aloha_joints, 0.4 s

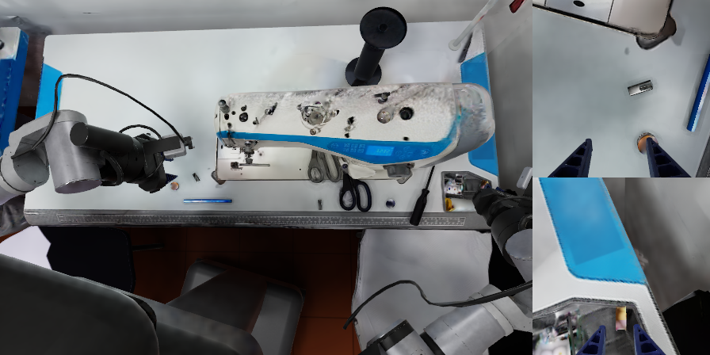R joints -17 -32 -38 -69 -43 63 -128, 424 -561 44, 66 -5 -75, -8 -100 0, 22. L joints -20 52 -31 -130 49 85 92, 278 160 77, 16 -25 -95, -86 -52 -1, 40. Camera 208 -150 843, 13 12 -98, 26 -96 -8
[-0.343, 0.910, -0.541, -2.266, 0.848, 1.485, 1.610, 0.39, -0.297, -0.556, -0.659, -1.208, -0.754, 1.096, -2.227, 0.21]

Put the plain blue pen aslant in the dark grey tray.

[-0.127, 0.949, -0.137, -2.048, 0.782, 1.282, 1.603, 0.39, -0.297, -0.556, -0.659, -1.208, -0.754, 1.096, -2.227, 0.22]
